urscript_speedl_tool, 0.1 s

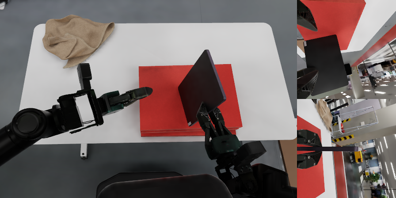R 189 632 199, -22 21 95, 96 20 18, 10. L 18 637 239, 84 39 38, 45 -89 -8, 96. Camera 884, 2 95 33, 100 -2 0

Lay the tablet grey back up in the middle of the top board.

speedl(in_tool([0.006, 0.005, 0.059, -0.09, -0.02, -1.36]), a=5) # right
rq_move(255) # right
speedl(in_tool([-0.018, 0.033, 0.023, 0.03, 0.22, -0.55]), a=5) # left
rq_move(0) # left
